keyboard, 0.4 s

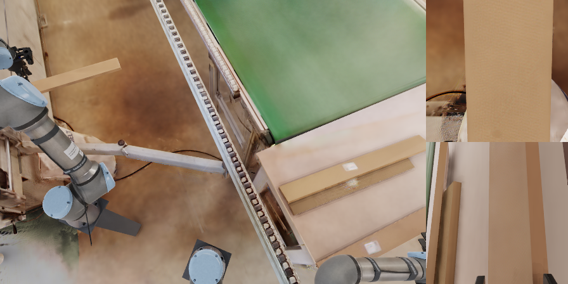R 898 1143 68, 8 46 88, 21 86 -47, 46. L -909 1019 795, -2 100 -1, 40 0 -92, 88. Camera 1187, 0 91 41, 100 0 0

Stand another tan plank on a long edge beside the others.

-
